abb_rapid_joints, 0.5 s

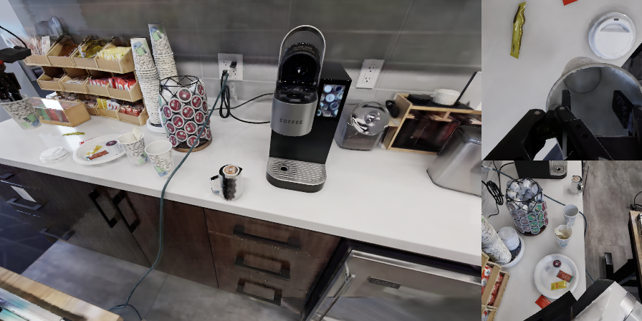R joints 17 24 27 -99 -12 122 -78, 501 429 211, 1 3 -100, -81 -58 -3, 49. Camera 68 -581 473, 76 24 -60, 29 -96 -1
MoveAbsJ [16.7,24.0,27.1,-99.3,-12.4,122.2,-78.1], vmax, fine, tool0;
g_MoveTo 49.0;

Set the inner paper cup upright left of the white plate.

MoveAbsJ [22.0,36.5,25.6,-89.4,-18.3,121.9,-76.3], vmax, fine, tool0;
g_MoveTo 48.7;
